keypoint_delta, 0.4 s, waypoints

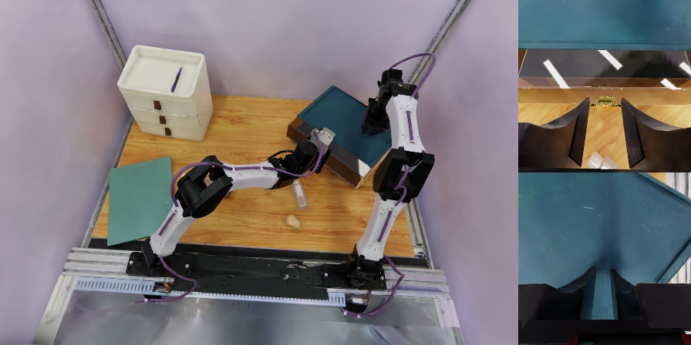R 408 771 634, 12 91 40, 95 2 -32, 21. L 236 810 553, 66 31 69, 73 0 -69, 39. Camera 949, 2 86 51, 100 -3 0

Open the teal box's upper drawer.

R499512501504502493495502496 L459505456469508526526507472
